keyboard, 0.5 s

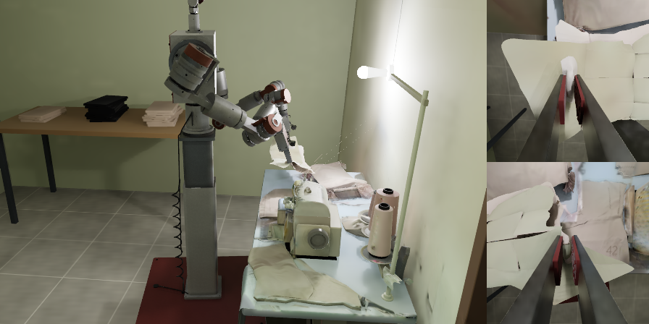R 214 709 1972, 34 94 -3, -10 0 -99, 9. L 238 711 2262, 20 98 -1, -5 0 -100, 9. Base. Camera 903, 0 34 94, 100 0 0

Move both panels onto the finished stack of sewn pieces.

R> x9 L> x9 B 8 23 0.9
